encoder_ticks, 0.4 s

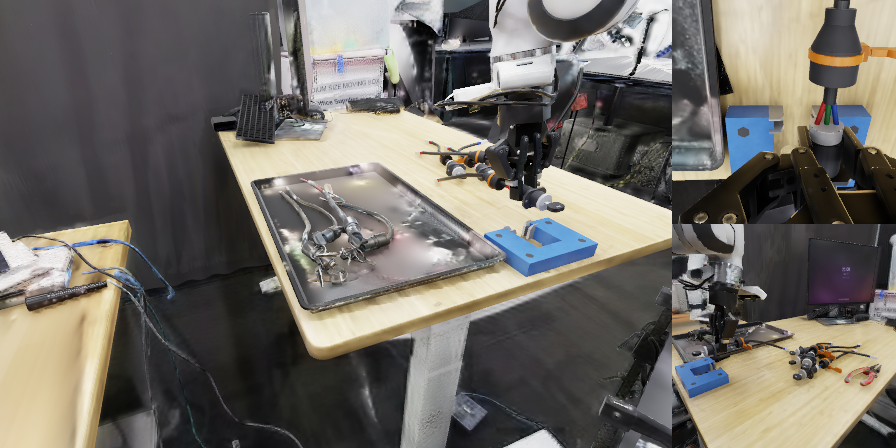R joints -71 16 61 -137 -22 131 -156, 432 -81 83, -20 0 -98, -32 -94 7, 27. Camera 206 534 346, 66 -58 -48, -67 -74 -3
1240,2235,2739,487,1792,3537,276,27

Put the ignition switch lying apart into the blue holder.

1219,2301,2754,493,1730,3560,319,0
